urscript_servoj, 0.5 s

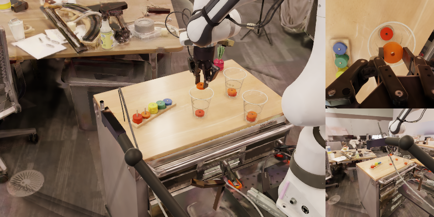R joints -11 16 15 -129 -7 144 -101, 534 38 147, 1 1 -100, -93 -37 -1, 36. Camera -492 669 913, 73 -34 -59, -42 -91 0
servoj([-0.1940, 0.2728, 0.2571, -2.2591, -0.1256, 2.5170, -1.7566])
rq_move(149)

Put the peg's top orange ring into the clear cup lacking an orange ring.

servoj([-0.1682, 0.4028, 0.2173, -2.2462, -0.2023, 2.6500, -1.7073])
rq_move(179)
